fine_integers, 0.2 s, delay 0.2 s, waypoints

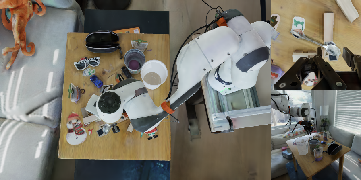R 610 175 96, 7 4 -100, -23 97 2, 47. Camera 528 294 1235, -3 -20 -98, -99 14 0
60993,17547,9633,-3587,30444,487,4697

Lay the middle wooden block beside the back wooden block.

57884,16968,8033,-3938,30077,259,4713
